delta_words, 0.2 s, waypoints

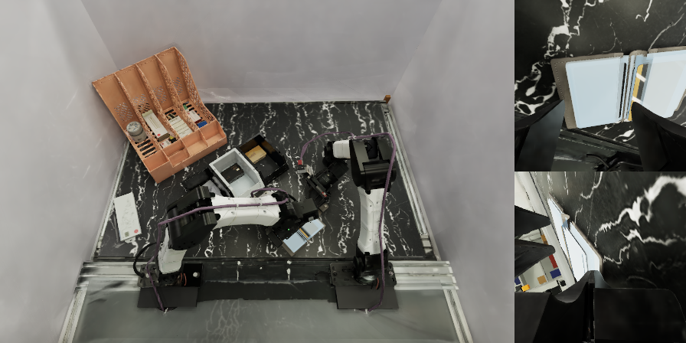R 172 949 409, -70 51 -50, 40 86 32, 0. L 84 925 315, 0 96 28, 76 -18 62, 70. Camera 962, -2 86 51, 100 2 0

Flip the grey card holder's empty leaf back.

R right 2 down 6 away 2 tipaway 2 ccw 1 L right 4 down 11 tipaway 0
